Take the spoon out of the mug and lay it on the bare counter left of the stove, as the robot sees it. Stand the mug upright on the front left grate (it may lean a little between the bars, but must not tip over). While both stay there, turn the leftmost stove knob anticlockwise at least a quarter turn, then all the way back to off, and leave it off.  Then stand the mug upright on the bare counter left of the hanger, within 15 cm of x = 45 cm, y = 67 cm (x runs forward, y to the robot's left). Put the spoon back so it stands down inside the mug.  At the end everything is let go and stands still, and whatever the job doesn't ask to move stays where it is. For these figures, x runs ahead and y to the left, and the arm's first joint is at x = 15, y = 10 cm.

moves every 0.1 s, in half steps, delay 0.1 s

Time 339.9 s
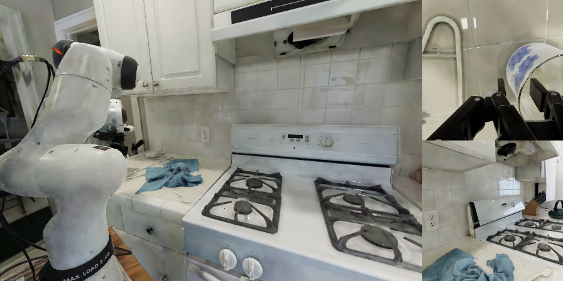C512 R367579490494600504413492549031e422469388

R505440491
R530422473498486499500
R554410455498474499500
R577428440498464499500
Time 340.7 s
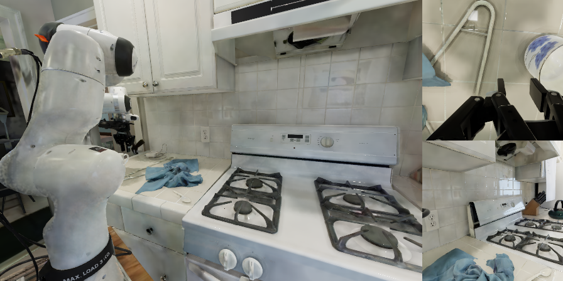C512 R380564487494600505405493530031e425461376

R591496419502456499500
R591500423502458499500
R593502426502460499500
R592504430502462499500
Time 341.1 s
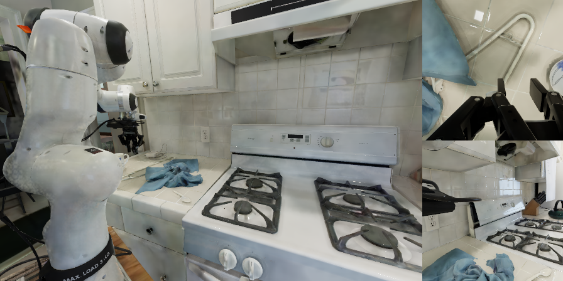C512 R394563478495600503401494510031e426456368

R593510434501464498500
R595516439499466498500
R594520443497468497500
R594522445494470498500
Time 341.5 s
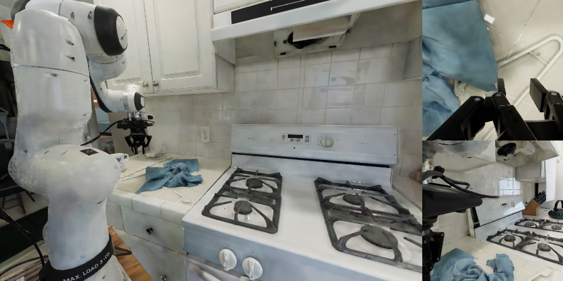C512 R407564472496600501400496492031e427454361

R594524445492470498500
R592524444490472497500
R589524439488472497500
R588524435487470494500
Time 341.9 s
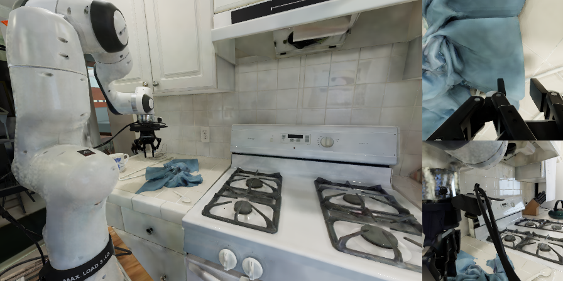C512 R420568467498600497402497479031e428453360

R589524431485470494500
R585526424486470492495
R581528416486472492495
R574528410486472490500
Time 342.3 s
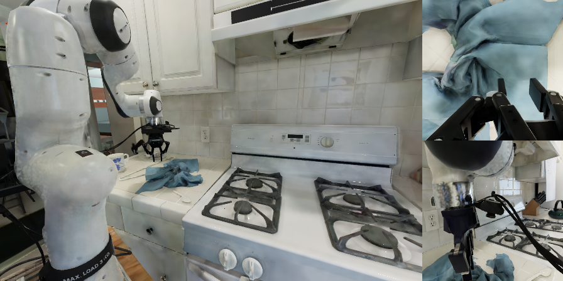C512 R432573461500600491406497467028e430453360

R566528402486474490500
R561528397485474488500
R558528394487474488500
R556530393487474488500
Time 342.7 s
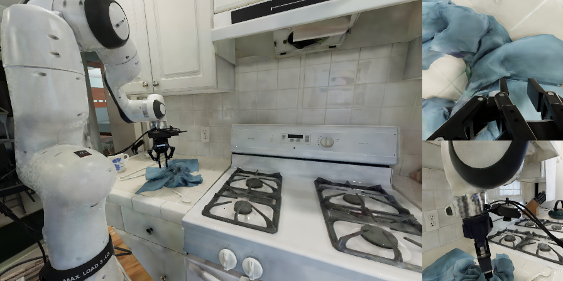C512 R442578449507598484411499455025e430452357

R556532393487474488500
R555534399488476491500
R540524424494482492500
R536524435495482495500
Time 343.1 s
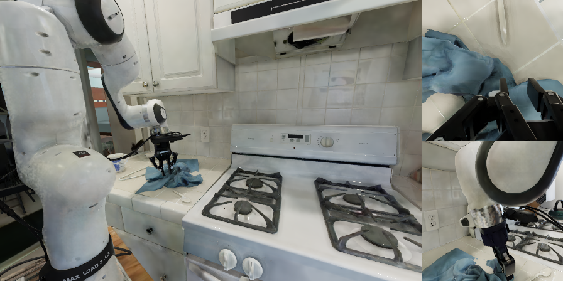C512 R449583436514596477416499446025e429452354

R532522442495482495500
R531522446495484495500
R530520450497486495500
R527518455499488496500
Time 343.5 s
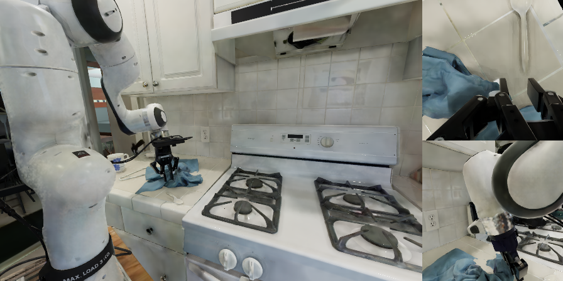C512 R452586431517595474419499442025e429451354

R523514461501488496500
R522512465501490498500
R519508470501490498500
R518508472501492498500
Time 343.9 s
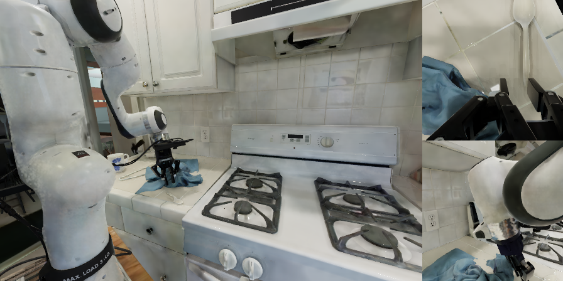C512 R454588428520594473421499439025e429451353

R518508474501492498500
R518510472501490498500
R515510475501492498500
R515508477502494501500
